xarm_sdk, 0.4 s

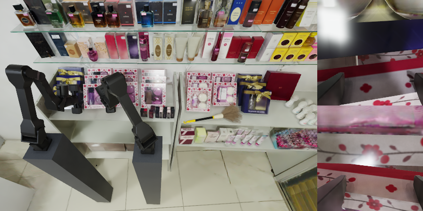R 388 26 91, 76 25 -60, -61 -5 -79, 59. L 376 210 91, 79 -15 -60, 61 3 79, 60. Camera -341 -323 906, 63 2 -78, 3 -100 0
right.set_servo_cartesian([388.1, 25.8, 91.3, -127.2, 6.6, -76.8])
right.set_gripper_position(585)
left.set_servo_cartesian([376.2, 209.7, 91.1, 127.2, 6.4, 84.3])
left.set_gripper_position(595)

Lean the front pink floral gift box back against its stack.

right.set_servo_cartesian([398.4, 29.9, 85.4, -125.8, 7.0, -76.2])
right.set_gripper_position(593)
left.set_servo_cartesian([388.8, 208.9, 83.4, 126.0, 6.6, 83.8])
left.set_gripper_position(600)
